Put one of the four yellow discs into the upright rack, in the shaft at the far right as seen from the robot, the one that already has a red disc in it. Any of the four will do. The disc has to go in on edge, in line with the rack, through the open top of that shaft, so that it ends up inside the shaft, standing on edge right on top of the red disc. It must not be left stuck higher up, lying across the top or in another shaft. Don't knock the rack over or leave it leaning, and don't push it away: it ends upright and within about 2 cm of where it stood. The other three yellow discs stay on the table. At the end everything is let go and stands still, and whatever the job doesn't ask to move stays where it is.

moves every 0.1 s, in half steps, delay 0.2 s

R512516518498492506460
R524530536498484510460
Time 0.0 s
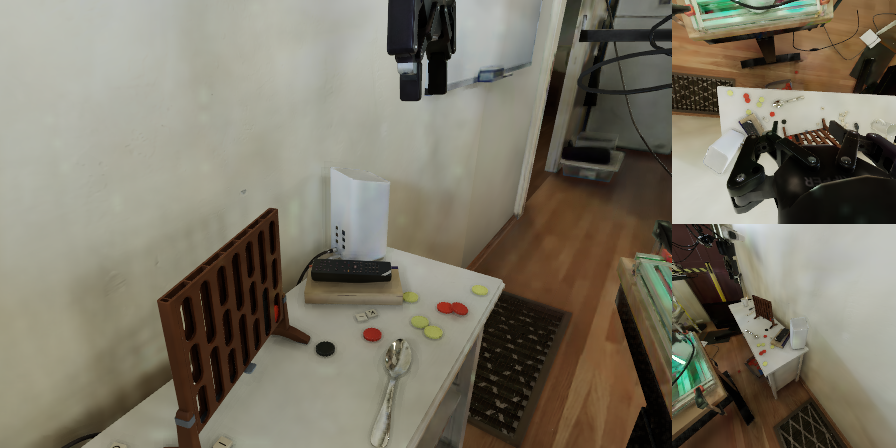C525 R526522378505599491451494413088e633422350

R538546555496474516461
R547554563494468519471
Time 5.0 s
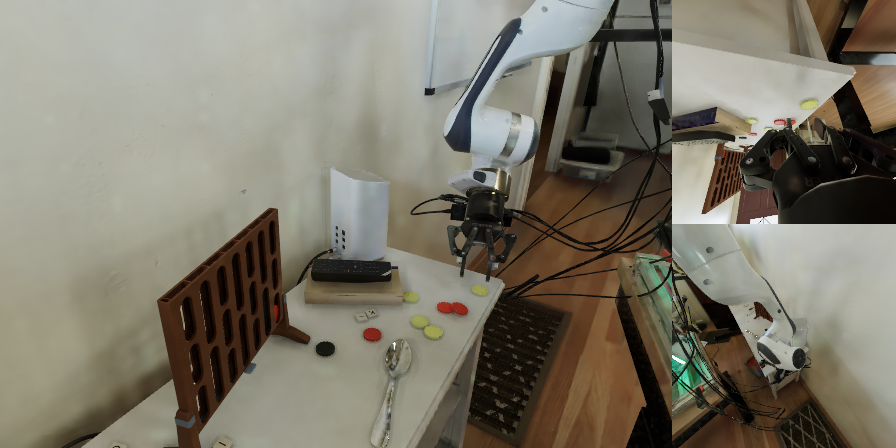C525 R571617439475570434593500464045e610469424

R499502508
R498502506
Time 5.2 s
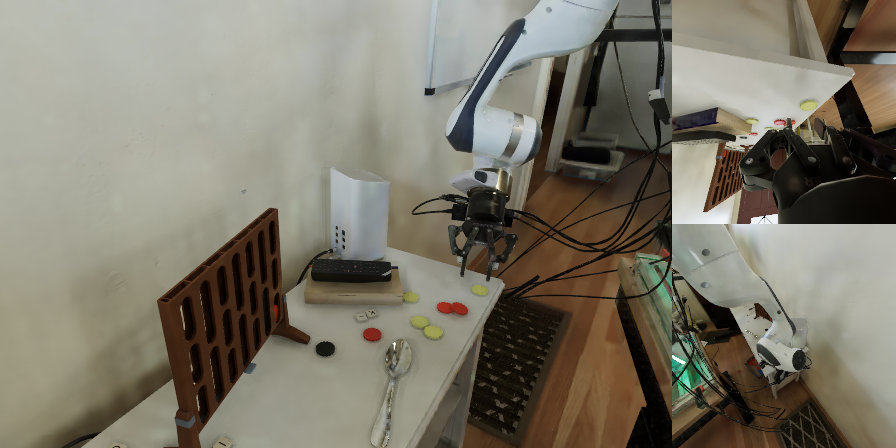C525 R571617440474570434593500464045e611469424

R498504504
hold
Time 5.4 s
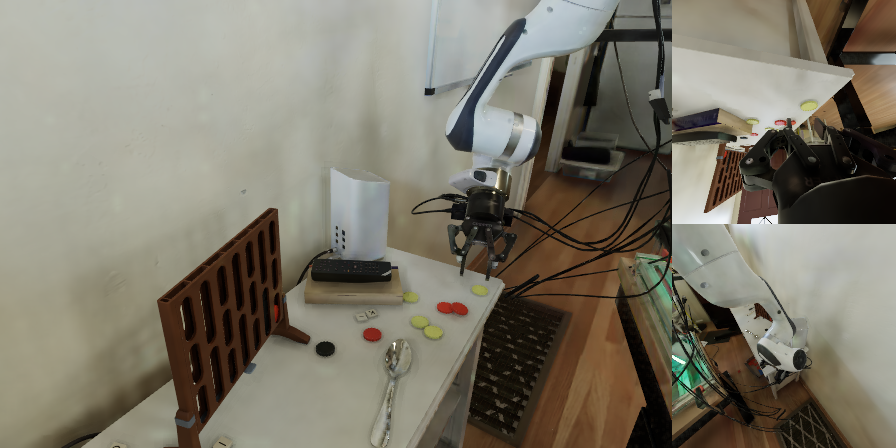C525 R571617440475571434593499464045e611469424

hold
hold
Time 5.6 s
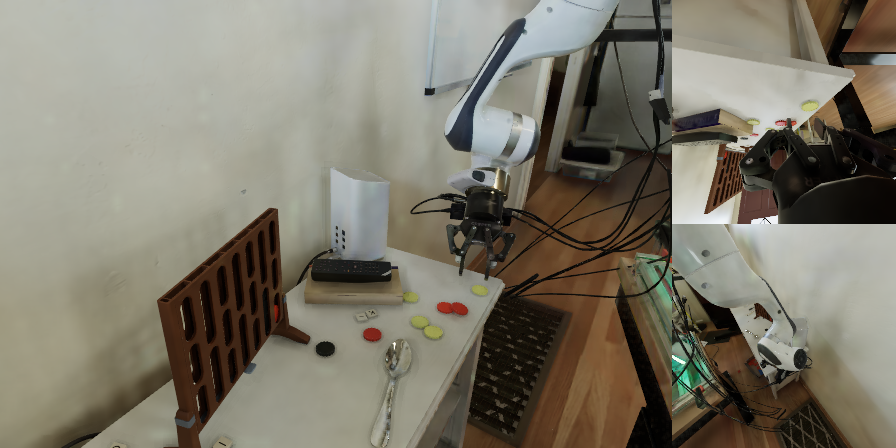C525 R571618440475571434593499464045e611469424

hold
hold
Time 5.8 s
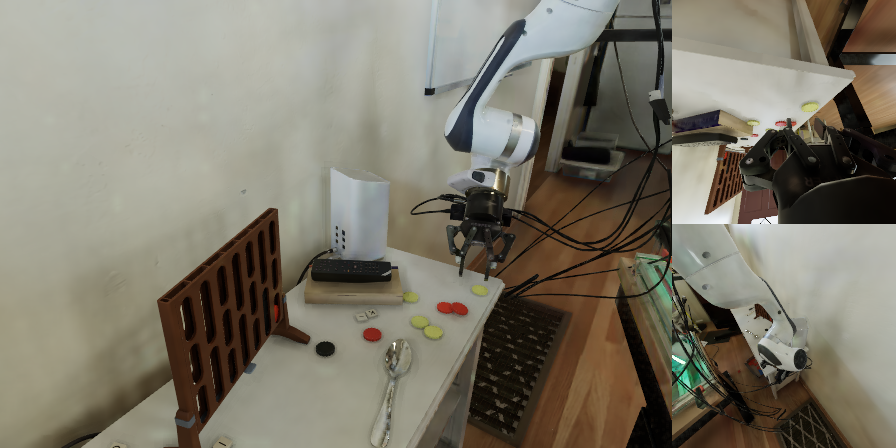C525 R571618441475571434593499464045e611469425

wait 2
R510506496
R518514494
R520518493e536512513
R521522491e546516515
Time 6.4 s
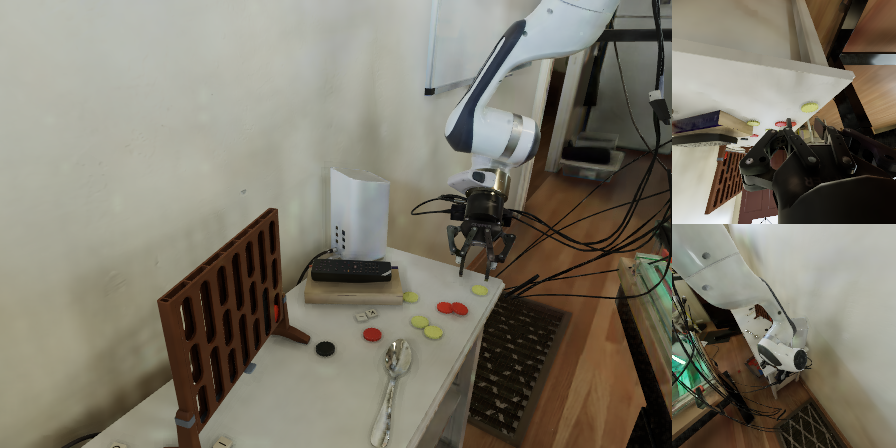C525 R571618441475571434593499464046e612470425

R515522491
R512520492
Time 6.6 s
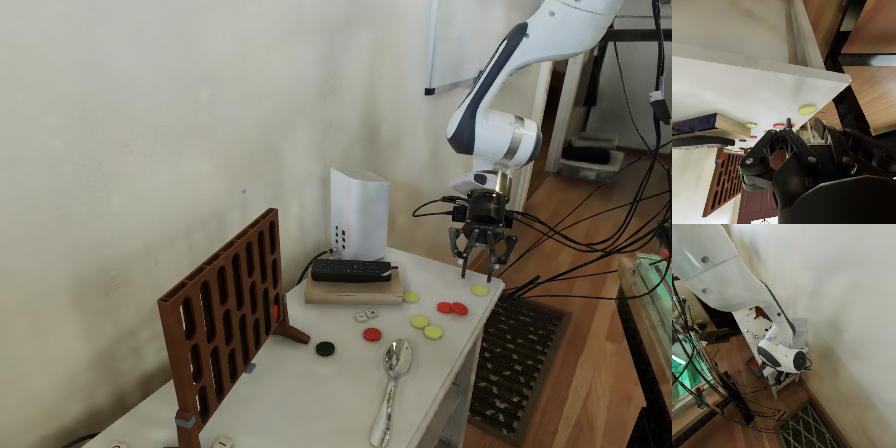C525 R573620440476571434593499464046e613471425

R508520490
R504518491e538518512
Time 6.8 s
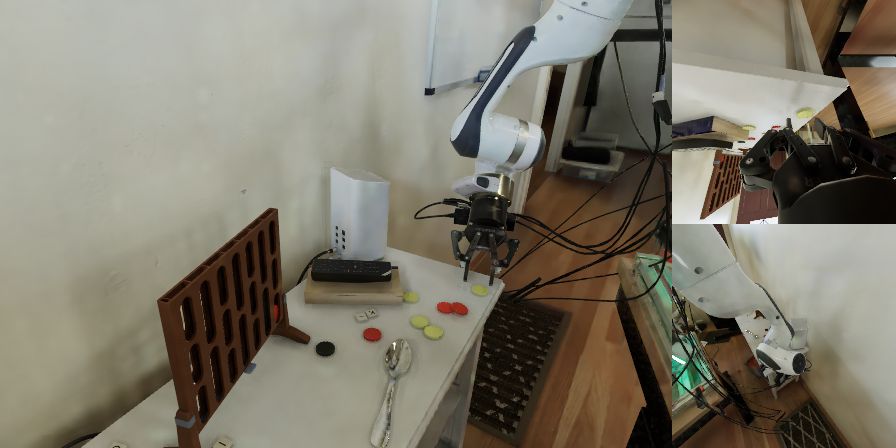C525 R574622440475571434593499464046e617472427

R501516492e543520511
R500514496
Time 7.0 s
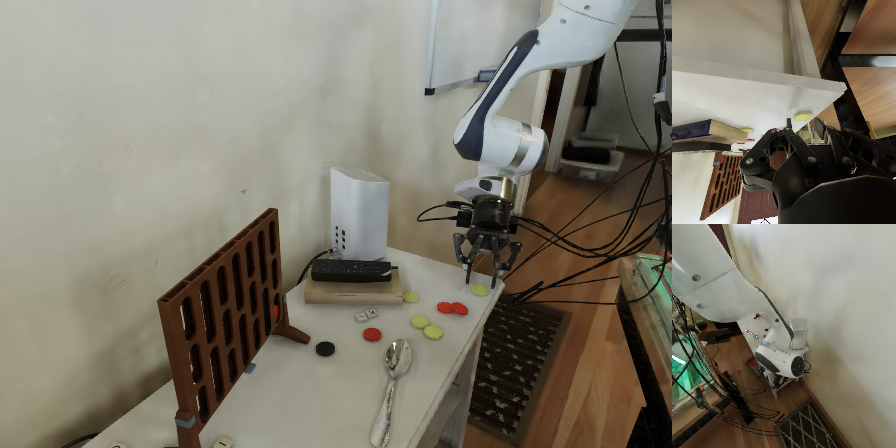C525 R575623440475571434593499464046e619473428

R503510497
R503506497
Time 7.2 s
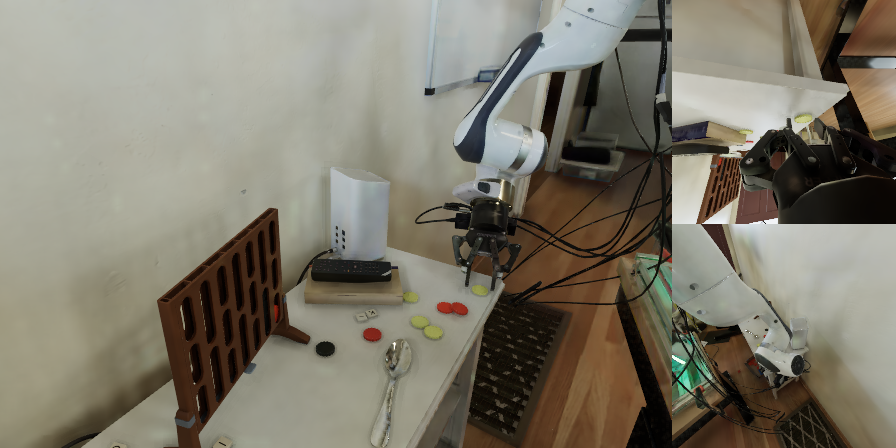C525 R574624440476571434593499464046e622475428

R500504496
R497502497
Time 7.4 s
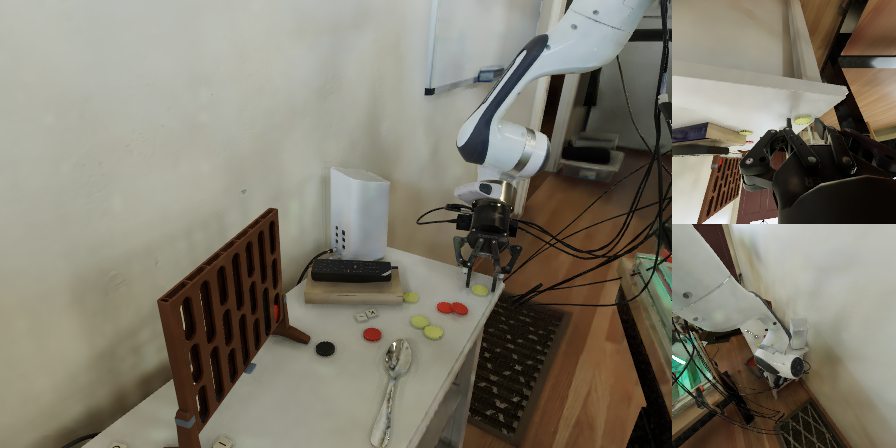C525 R575624440475571434593499464046e623475429

R497502497
hold
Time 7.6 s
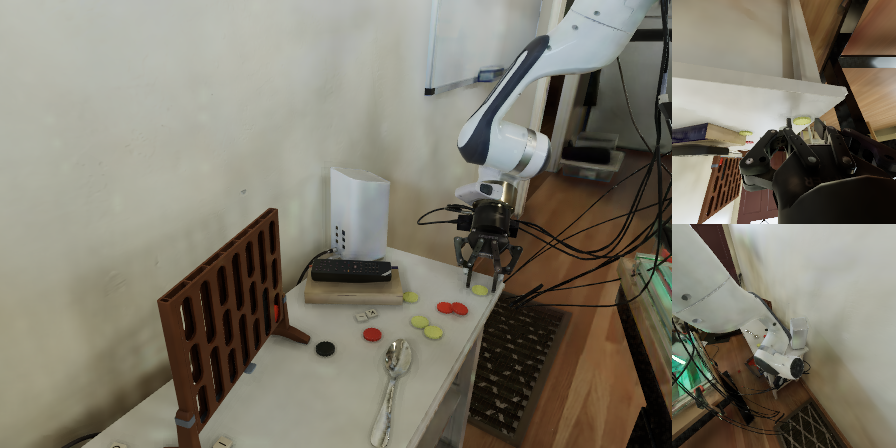C525 R575624440475571434593499464046e624475429

R503502499
R503502499
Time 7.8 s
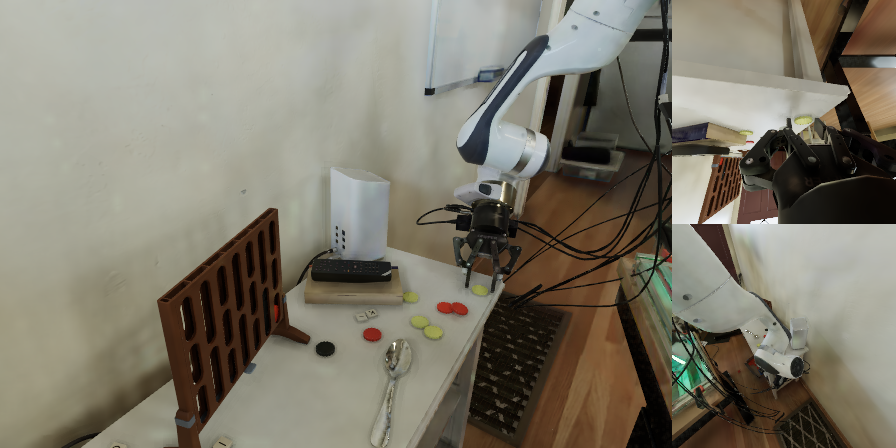C525 R574624439475571434593499464046e623476429

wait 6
R503498499
R503496499
R503496499e515500500
R503496499e515500500
R503496499
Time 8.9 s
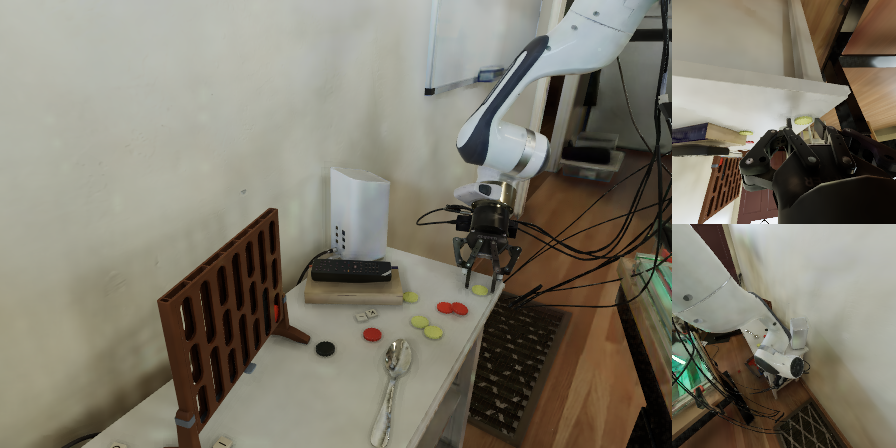C525 R574625439475571434593499464046e623476429

R503496499
R501496498
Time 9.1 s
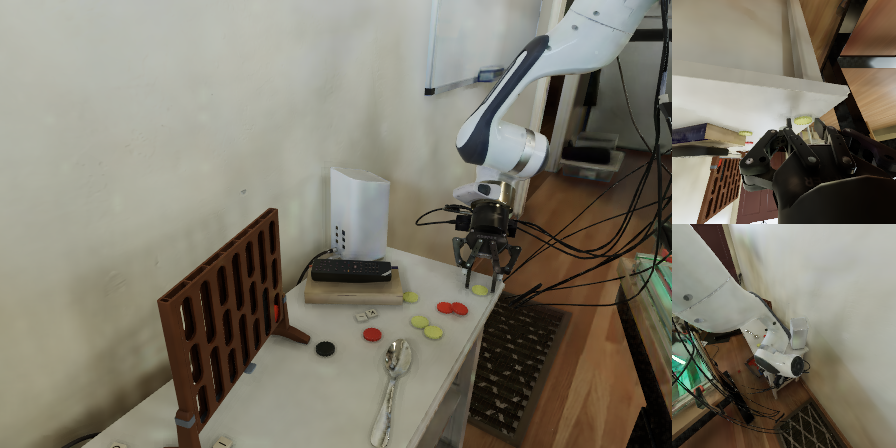C525 R575624439476571434593498465046e624476429

R501496498
R499496497
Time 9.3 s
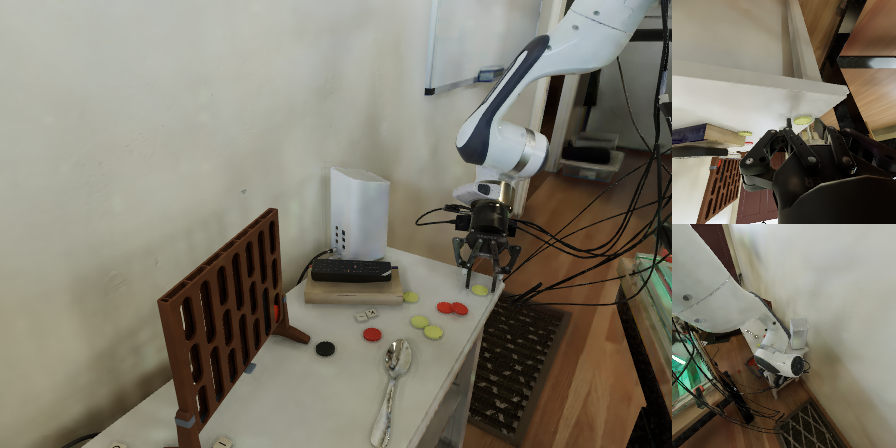C525 R575624439476571434593498465046e624476429

R497496497
R495496496
